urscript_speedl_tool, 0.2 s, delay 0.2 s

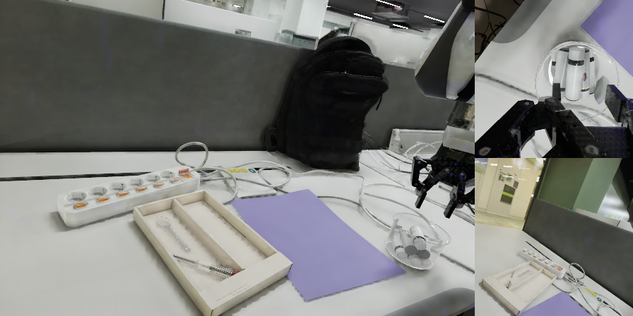R 455 251 533, -1 100 0, -91 -1 41, 51. Camera 382, 6 37 93, 98 -17 0

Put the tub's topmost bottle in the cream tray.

speedl(in_tool([-0.003, -0.002, -0.001, 0.00, 0.00, 0.00]), a=5)
rq_move(109)
